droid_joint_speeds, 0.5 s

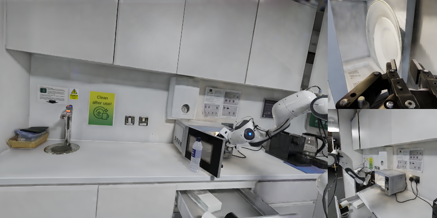R joints -32 8 34 -122 -124 163 42, 683 31 142, 85 -18 -50, -47 17 -87, 27. Camera -114 973 488, 86 -51 -10, -50 -86 12

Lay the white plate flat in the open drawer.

[0.02, 0.10, -0.01, 0.09, 0.12, 0.02, -0.26, 0.69]
